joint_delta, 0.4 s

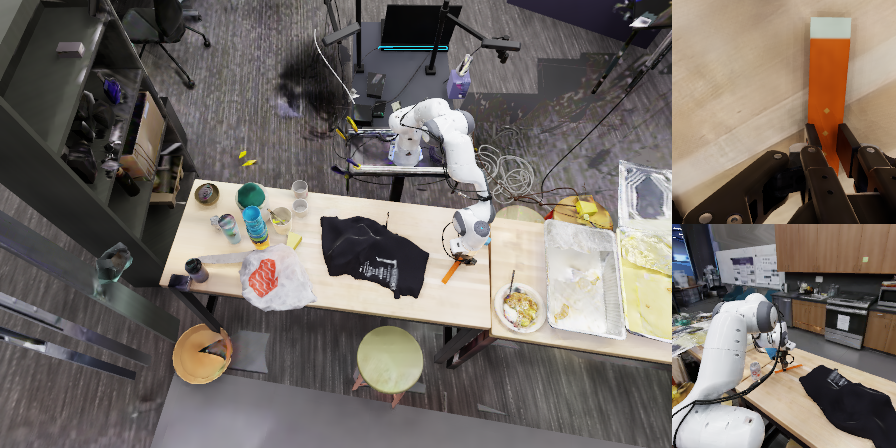R joints 21 36 -3 -103 -2 140 59, 618 208 17, 0 -2 -100, 63 77 -2, 19. Camera 1412 -373 1897, -47 0 -88, 0 100 0

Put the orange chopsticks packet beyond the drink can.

R496512503511509508496481
